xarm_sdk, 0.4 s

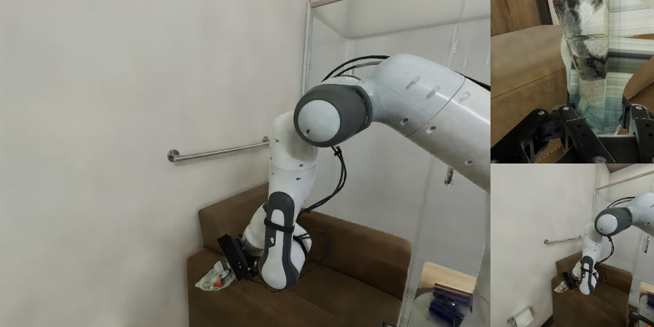R 624 -9 -103, 51 -10 -85, 83 -17 53, 44. Camera 126 529 456, 64 -74 -23, -75 -66 2
arm.set_servo_cartesian([623.7, -9.5, -103.5, 148.3, -0.1, 78.6])
arm.set_gripper_position(427)

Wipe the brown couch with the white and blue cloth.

arm.set_servo_cartesian([603.6, -4.8, -51.8, 169.2, 7.0, 87.7])
arm.set_gripper_position(44)
